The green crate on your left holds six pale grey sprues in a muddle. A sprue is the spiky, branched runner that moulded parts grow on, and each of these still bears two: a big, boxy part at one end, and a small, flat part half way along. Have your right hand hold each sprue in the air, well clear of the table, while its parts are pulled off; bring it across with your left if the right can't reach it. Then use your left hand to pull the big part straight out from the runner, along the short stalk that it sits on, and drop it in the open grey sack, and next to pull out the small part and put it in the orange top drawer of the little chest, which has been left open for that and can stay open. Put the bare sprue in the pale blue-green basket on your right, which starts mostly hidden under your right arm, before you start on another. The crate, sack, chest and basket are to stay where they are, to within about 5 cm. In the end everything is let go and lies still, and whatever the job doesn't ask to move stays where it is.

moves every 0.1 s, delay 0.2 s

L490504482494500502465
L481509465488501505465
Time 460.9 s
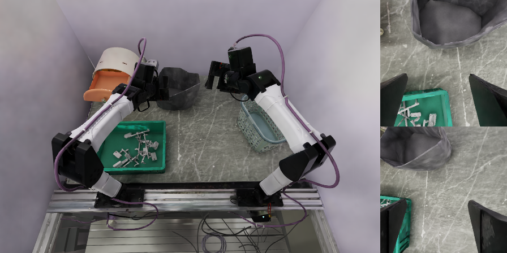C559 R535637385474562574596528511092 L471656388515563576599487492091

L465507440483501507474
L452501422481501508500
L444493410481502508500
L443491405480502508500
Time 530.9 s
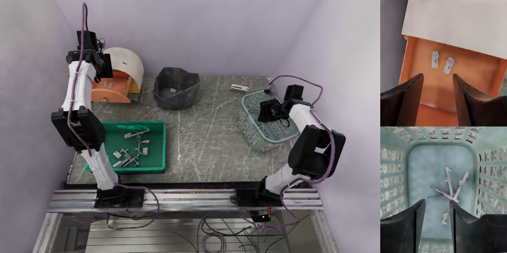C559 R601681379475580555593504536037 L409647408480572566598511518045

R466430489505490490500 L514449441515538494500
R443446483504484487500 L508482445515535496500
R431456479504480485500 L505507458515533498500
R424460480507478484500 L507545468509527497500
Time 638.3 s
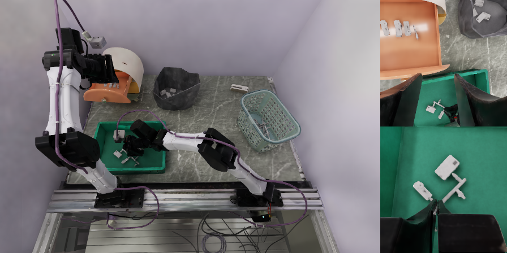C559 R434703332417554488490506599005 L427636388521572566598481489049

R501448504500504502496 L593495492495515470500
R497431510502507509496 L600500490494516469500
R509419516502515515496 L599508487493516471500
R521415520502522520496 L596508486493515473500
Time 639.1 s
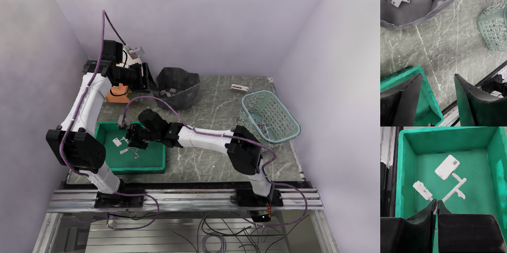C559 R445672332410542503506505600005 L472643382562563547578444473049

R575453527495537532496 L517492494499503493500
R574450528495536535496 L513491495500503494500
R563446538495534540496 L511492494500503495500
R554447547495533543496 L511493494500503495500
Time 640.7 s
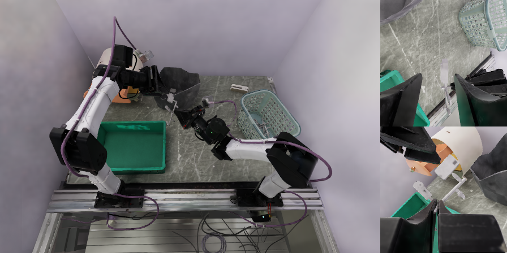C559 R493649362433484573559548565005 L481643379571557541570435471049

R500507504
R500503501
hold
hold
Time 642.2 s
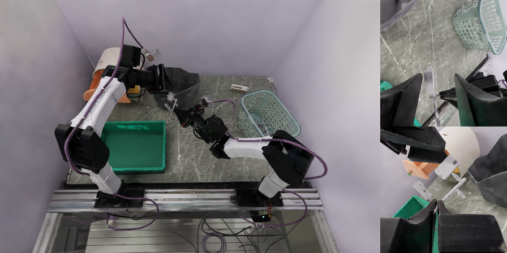C559 R492650365435484574560549563005 L489643382573554541567433468049

L502515507498498502500
L501515507498498502500
L501515507498498502500
L501515507498498502500
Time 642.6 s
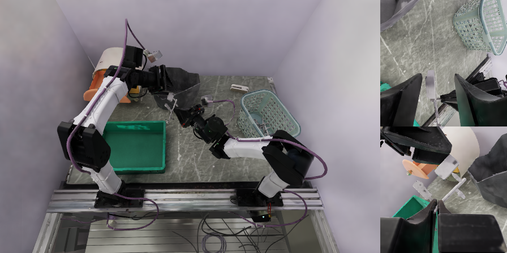C559 R492650365435484574560549563005 L489644382573555541567433469049

L501515505498498502500
L501513504498499501500
L500507502
hold
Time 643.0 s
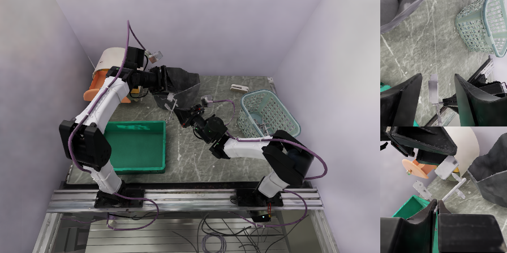C559 R492651365435484574561549563005 L490648384572556541569434471049

L500497500
L500497500
L499498499
L499498499
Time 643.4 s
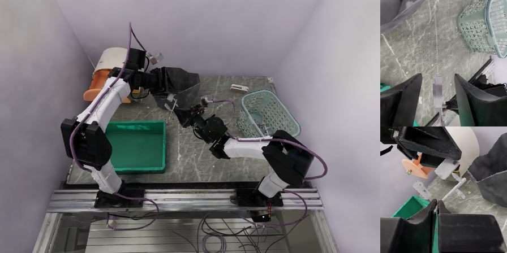C559 R492651365435484574561549563005 L490648384572557541569434471049

L499498499
L500498499
L499498499
L499498499
L500498499
L500498499500500500460
L500498499500500500460
L500498499500500500462
L500498499500500500489
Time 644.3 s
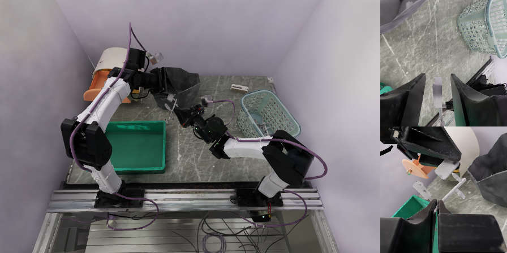C559 R492651365435484574561549563005 L490648384572557541569434471012

L500498499500500500490
L500498499500500500490
L500498499500500500490
L498494499
L497490498
L494485498500501500490
L492482497
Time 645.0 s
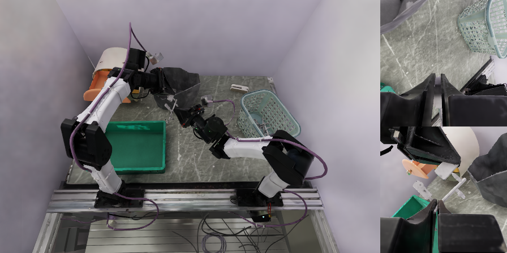C559 R492650365435484574560549563005 L490648384572557541569434471011

R500503501 L489481497
R500508501 L486482498
R500517503498499492496 L483483507504502502490
R502524506497499485496 L481483518509501505490
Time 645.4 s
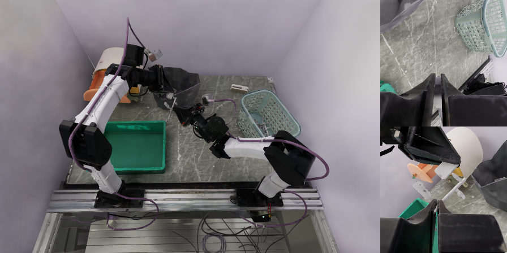C559 R492647364434480573558549565005 L489644383572557541569434470011

R513524516498500475496 L483493537518502509490
R523520524499500468496 L485503552525502514490
R531491530505500470496 L495524564529504520490
R535468533510499474496 L500537577533505524490
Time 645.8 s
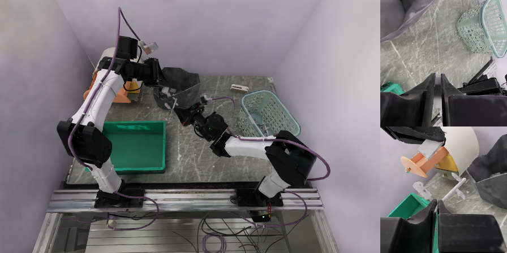C559 R495653368433493574566541563005 L484638389570555546571441462011

R529465527510499480496 L505543585535505525490
R523473522508499485496 L510542588537506526490
R511494509504498489496 L511542585534506523490
R504508502501497491496 L509541581531505520490
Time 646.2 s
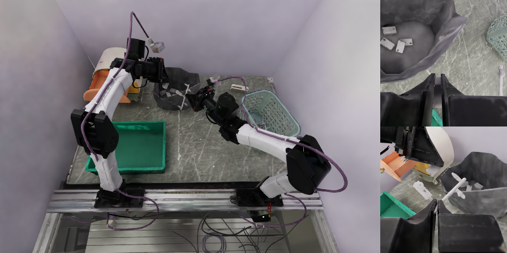C559 R505640379436497577574525562005 L484651406562556555578463449011

R500509497501497494496 L506541566523504516490
R499505497501497496496 L504541552516503512490
R499502498502498498496 L503524534512502508490
R499501498502498498496 L503508522510501505490
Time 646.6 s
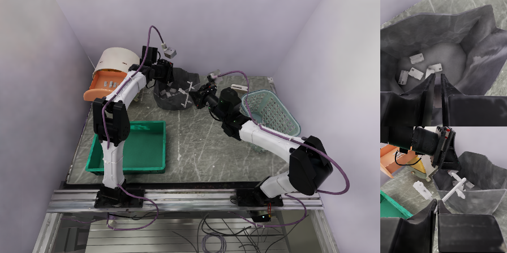C559 R507641380436501577575520563005 L487668425556555562579488440011

R499500498502498499496 L503495515509501503490
R499500498502498499496 L504491512508501502490
L504493510506501502490
L504494509506500502490
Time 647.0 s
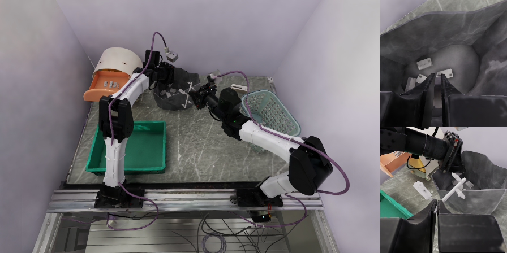C559 R507641380435502576575519563005 L487674429554555563579494438011

L503496508505500501490
L502503505
L500506503
L499507501
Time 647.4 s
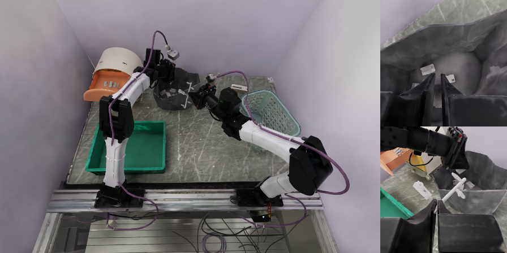C559 R507641380434502575574517565005 L488671431554552566578498438011

L498506500
R501499501 L499502499
hold
hold
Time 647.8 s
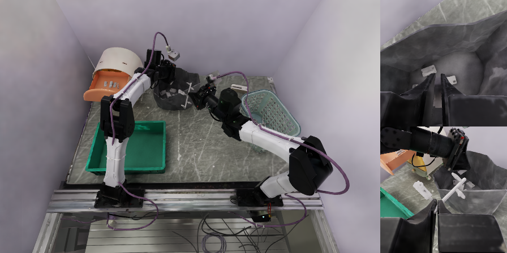C559 R507641380434501575574517565005 L488673432554552566578499438011

hold
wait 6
L499499499499500500533
L499499499499500500533
L499500499499500500529
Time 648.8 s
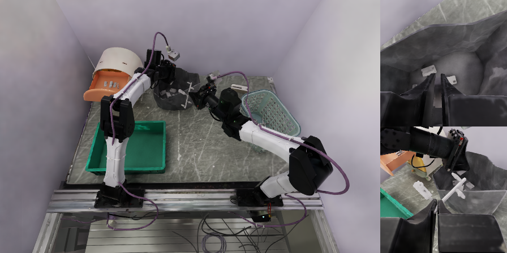C559 R507641380434501575574517565005 L488673432554552566578499438012

L500499499
hold
hold
hold
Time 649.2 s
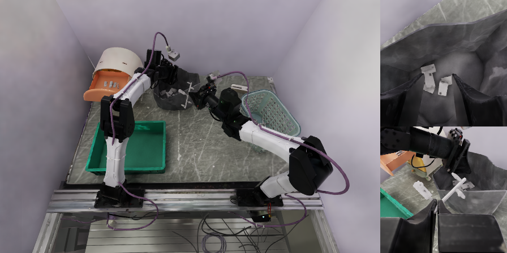C559 R507641380434501575574517565005 L488673432554552566578498438042

L500493489495501498500
L500487479490502496500
L498475458480502490500
L499459442473502485500
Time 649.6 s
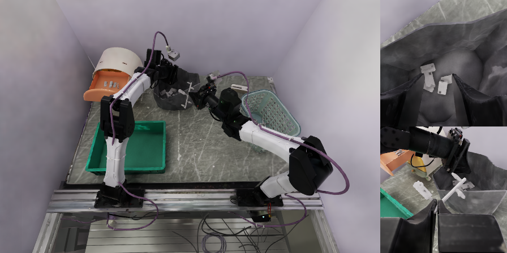C559 R507641380434501575574517565005 L488673430554555564578496438042

L495441426466501478500
L492424418463500474500
L494423413462500471500
L497432411460500471500
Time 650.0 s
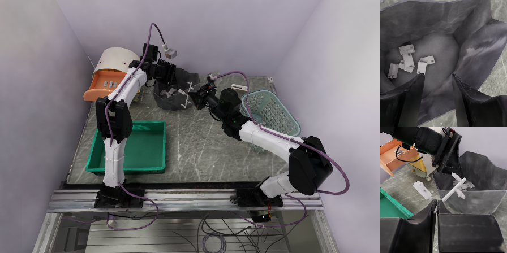C559 R507641380434501575574517565005 L487662416562561549575469442042

L505446414462500473500
L511453421466500475500
L519465435473500480500
L524476445479500484500
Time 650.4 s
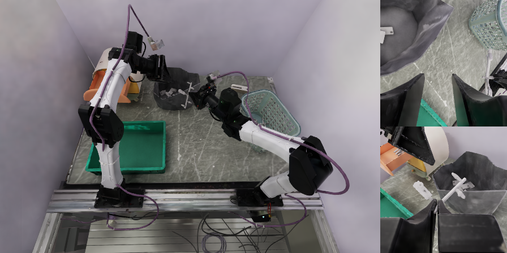C559 R507641380434501575574517565005 L485645398574558534567441456042

L528492463485500489500
L533504477490501492500
L533509489494502495500
L529510495497502496500
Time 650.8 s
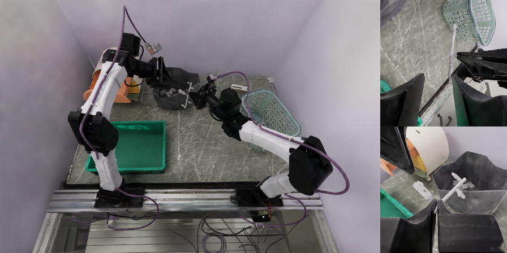C559 R507641380434501575574517565005 L489639385580554526560426470042

L521507497499502497500
L516510499498501498500
L511508498
L507507499
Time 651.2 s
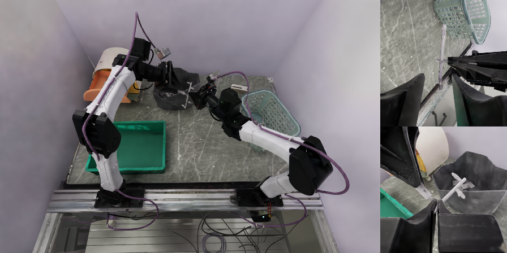C559 R507641380434501575574517565005 L498642382582552522557423471042

L505508499
L504508499
L504508499
L503509499
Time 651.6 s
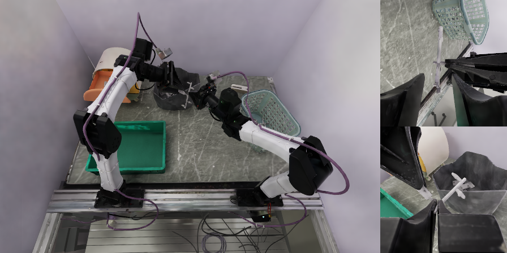C559 R507641380434501575574517565005 L499641382583552522556422471042

L503507498
L502505499
hold
hold
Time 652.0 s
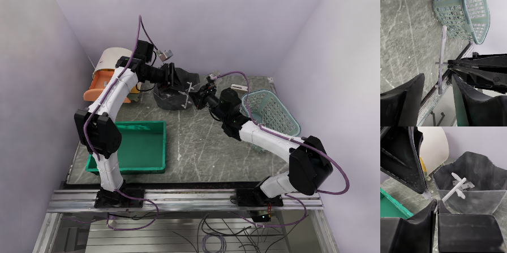C559 R507641380434501575574517565005 L499643382583552521556422473042

hold
hold
hold
L500500499500501500460
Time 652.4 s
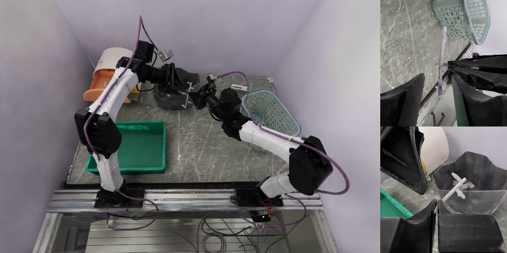C559 R507641380434501575574517565005 L500643382583552521556422473042

L500500499500501500460
L500499499500501500472
hold
hold
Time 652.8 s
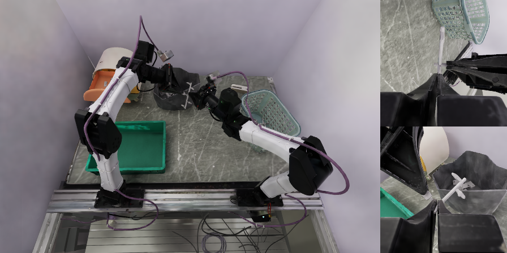C559 R507641380434501575574517565005 L500643382583552521556422472004

hold
L497496499
L494493499
L489490498
L486488496500502500498
R501503501499500499496 L479488496500501501498
R502507501498501498496 L472488497500500503498
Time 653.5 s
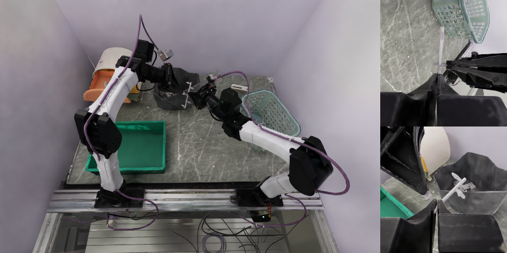C559 R506640379433500574573517566005 L499642381583552520556422472004

R509514501494501494496 L456490502503497509498
R518521501490501491496 L441491508507493516498
R537521501486500487496 L424494516513489525498
R550514497485498486496 L416502520516487532498
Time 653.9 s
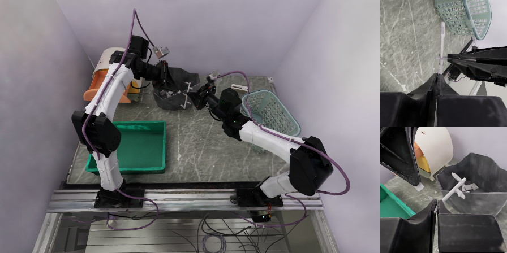C559 R507642379432502574573518566005 L492638382581555522559425470004

R568504498485498485496 L408506525517486536498
R578497500485498484496 L401507530518484537498
R583496501485498484496 L398508534517484537498
R585501499483498483496 L398511537516485536498
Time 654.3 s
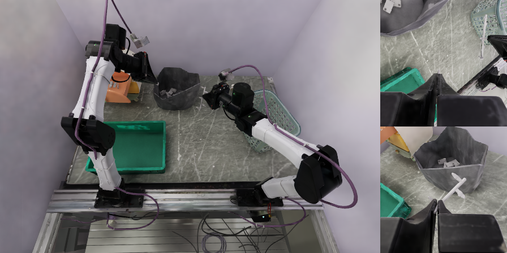C559 R526646382439522576579518558005 L469635389561567542579448468004

R584508497481497482496 L403509542517486532498
R583511495479497482496 L407506549518486529498
R583518492477498481496 L423513552517488523498
R583528488473499480496 L438524551515490519498
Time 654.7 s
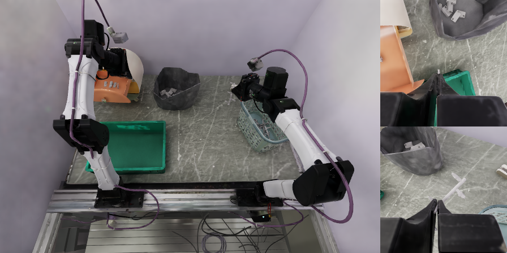C559 R562641387453541578588511547005 L438638399528573562596482477004

R578538483473501481496 L461540541509494513498
R574539481476501482496 L477548533505496508498
R558545485483501485496 L487542524504497505498
R547547492490501487496 L491535517503498503498
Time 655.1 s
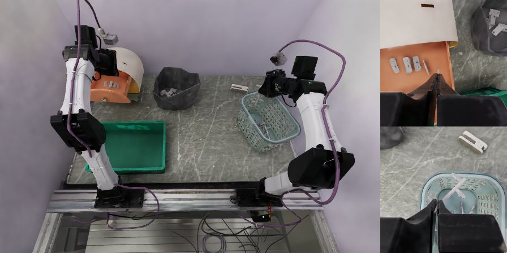C559 R587645387468562572592504538005 L426648408516573567598495482004

R526559497495499492496 L492522512503498503498
R513575499496498495496 L493512509503498503498
R503576500497497498496 L493502508504498503498
R501566502500497499496 L493500507504498503498
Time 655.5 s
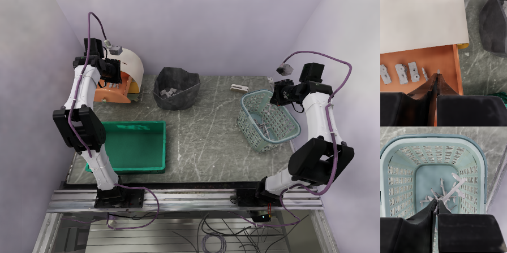C559 R601664381478575563594499534005 L425660410514574565598496483004

R500550506502497499496 L494500505503499502498
R500544506502498500496 L494499504503499502498
R499536504500498500496 L494499504503499502498
R498530502499498501496 L495499504503499502498
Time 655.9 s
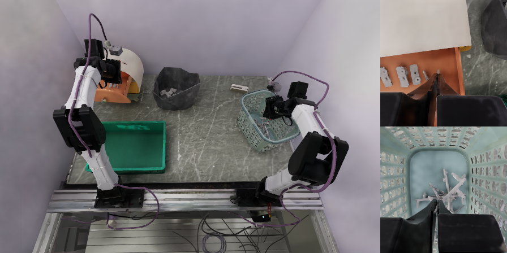C559 R601680379478577560594500534005 L424661411514574566598497483004

R498520502 L495498503502499502498
R498514502 L496496502
R498511501 L497495502
R497511500 L497496501
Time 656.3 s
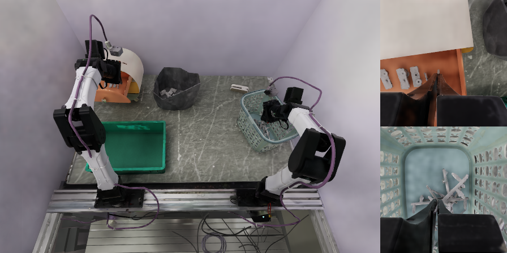C559 R602687379478577560594500534005 L424662412513573567599498483004

R497510499498498501496 L498496500
R497507499 L499496500
R497502500 L499496500
R497499500 L499496500
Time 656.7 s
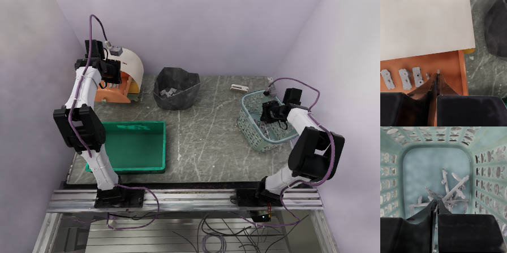C559 R602689379478578559594500535005 L423662412512573567599499483004

R497499500 L499497500
R497499500 L500496500
R498499500 L500496500
L501497500
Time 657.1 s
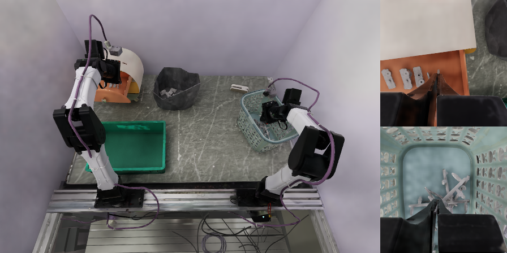C559 R601690380477578559593500535005 L423662412512573567599499484004

L501497500
hold
hold
hold
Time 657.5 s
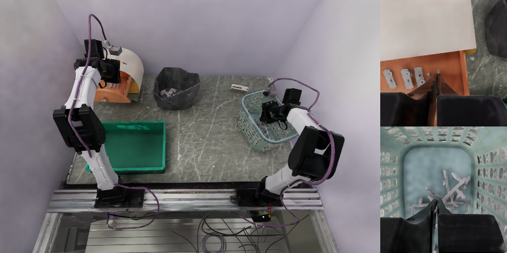C559 R601689380477578559593501536005 L423661412512573568599499484004

hold
L501501498
hold
L501501499
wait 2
R500500500500500500526 L501501499500500499516
R500500500500500500526 L501501499500500500516
R500500500500500500523 L501501499500500500514
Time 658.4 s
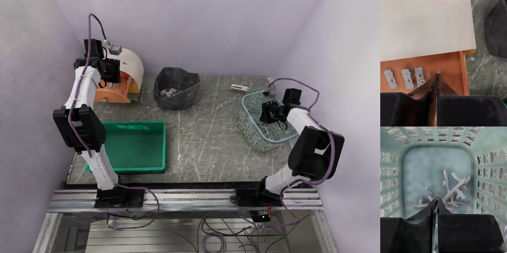C559 R601689380477578559593501536006 L423661412512573568599499484004

hold
hold
hold
hold
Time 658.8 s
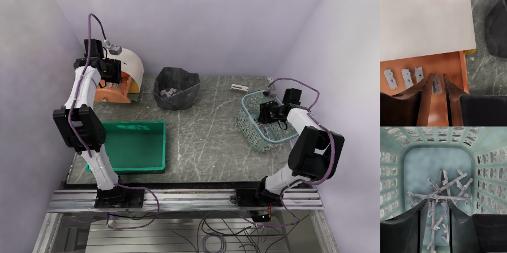C559 R601689380477578559593501536029 L423661412512573568599499484018

R499490496498500501500 L501492493498500499500
R498480493496500502500 L501483487495500499500
R497462491495500502500 L501468482495500499500
R498444494497500501500 L500453481
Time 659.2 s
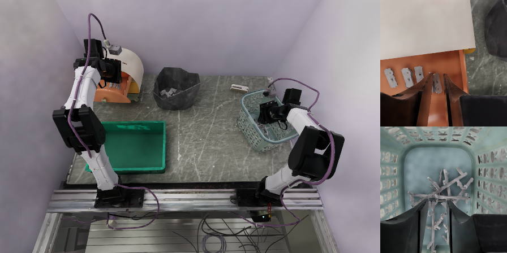C559 R601690379476578558593502536029 L423660411512573567599499484018

R499430499501500500500 L498454484499500499500
R500425500504500499500 L497461485499500499500
R500436500504500499500 L496482490
R499449499503500499500 L496499494496500499500
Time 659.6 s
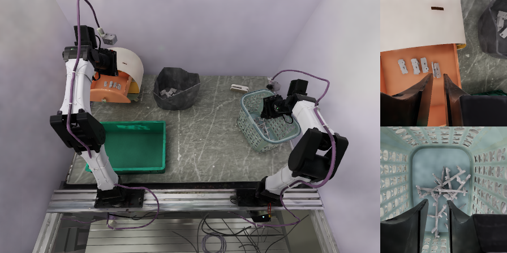C559 R601676379476579556593503536029 L423643408511571570599500484018

R499470496 L498515498494501498500
R498483495 L499519501493501498500
R499489496 L499517502494501499500
R499490498 L499517503495501499500
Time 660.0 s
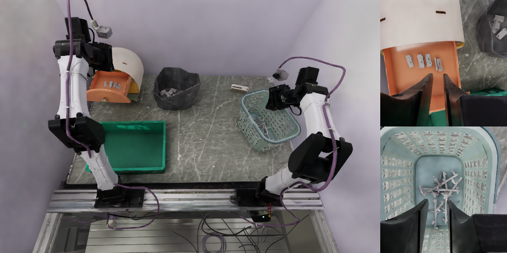C559 R601663380477577559593501536029 L422636406510569571599501485018

R501489500 L499515505496501499500
R501488501 L499513505497501499500
R501489501 L499509504
R500491501 L500503502
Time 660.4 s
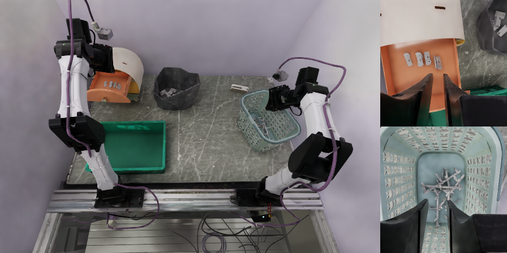C559 R601663379476578557593502536029 L422639405511572569599500485018

R500495500 L501497500
R500496499 L501494500
R501497500 L501495500
R500498500 L500495500
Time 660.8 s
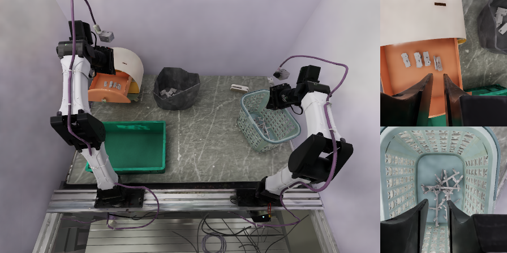C559 R601661380477578558593501536029 L422642406512573567599499484018

L500497500
L500497499
L500498499
L500498499
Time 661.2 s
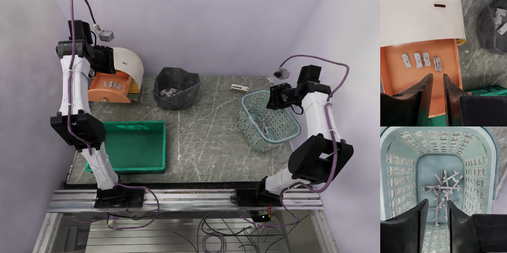C559 R601661380477577559593501536029 L422641406512573567599499484018

L500498499
L500498499
L500498499
L500498500
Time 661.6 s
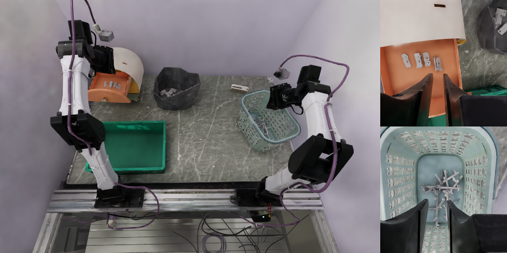C559 R601661380477577559593501536029 L422641406512573567599499484018

L500498500
L500498499
L500498500
hold
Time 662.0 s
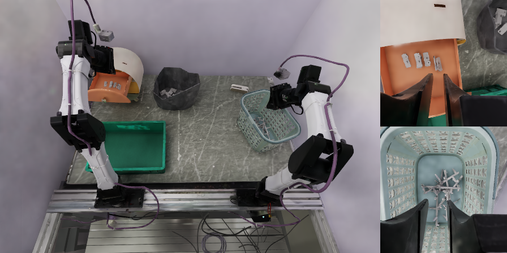C559 R601661380477577559593501536029 L422641406512573567599499484018

hold
hold
hold
hold
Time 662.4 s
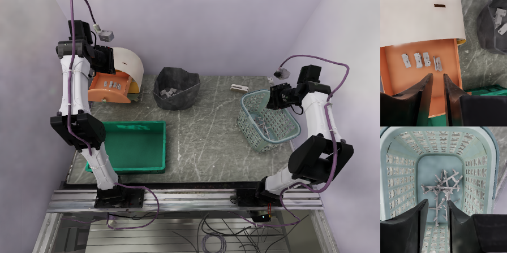C559 R601661380477577559593501536029 L422641406512573567599499484018

done
